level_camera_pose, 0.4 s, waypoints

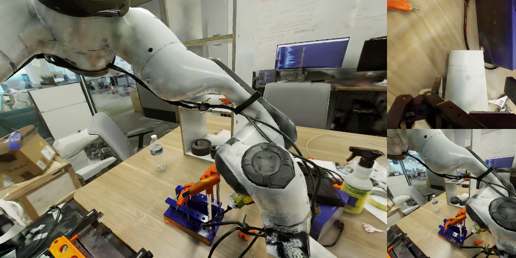R 235 447 266, 41 88 24, 83 -47 30, 75. Camera 553, -3 42 91, 100 8 0
R559612317541588524583453530075

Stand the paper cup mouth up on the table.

R567630323549583526577444531075
